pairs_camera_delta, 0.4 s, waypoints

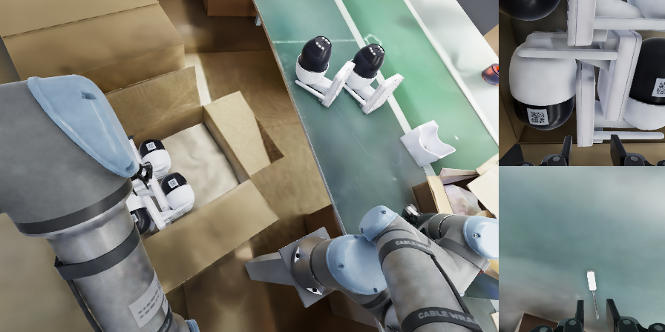R 485 175 775, 13 14 98, -57 -80 19, 24. L -377 80 891, 5 66 75, 81 -47 35, 38. Camera 736, 21 -37 -91

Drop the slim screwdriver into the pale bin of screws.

R: position x=-1 y=+2 z=+2 rotation rx=-0.1 ry=-0.1 rz=-0.1 grip=+1 | L: position x=-6 y=+19 z=+29 rotation rx=-0.6 ry=+0.0 rz=-0.1 grip=-1
